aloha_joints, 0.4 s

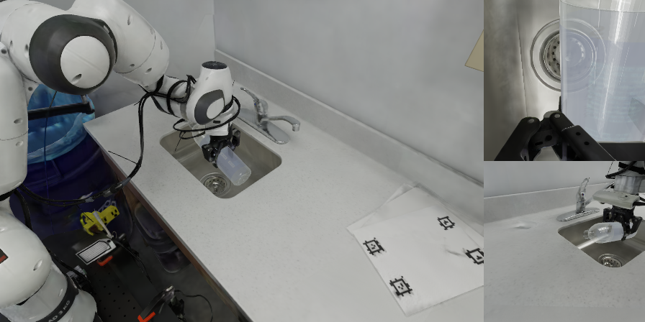R joints 11 26 -2 -117 -3 144 105, 591 99 -35, 0 -2 -100, 100 -5 0, 65. Camera 103 -477 676, 51 51 -69, 71 -71 0
[0.194, 0.459, -0.027, -2.035, -0.046, 2.506, 1.837, 0.74]

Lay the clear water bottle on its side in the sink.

[0.349, 0.653, -0.155, -1.951, -0.219, 2.545, 2.035, 0.28]
